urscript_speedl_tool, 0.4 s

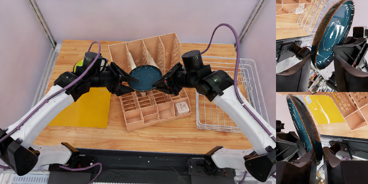R 61 648 430, -60 64 49, 48 77 -41, 11. L -31 649 432, 75 54 38, 38 -82 42, 37. Camera 953, -1 85 52, 100 2 0

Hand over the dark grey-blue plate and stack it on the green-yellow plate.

speedl(in_tool([-0.001, 0.002, 0.000, -0.01, 0.00, 0.00]), a=5) # right
rq_move(255) # right
speedl(in_tool([0.000, -0.001, -0.003, -0.01, -0.01, 0.01]), a=5) # left
rq_move(149) # left
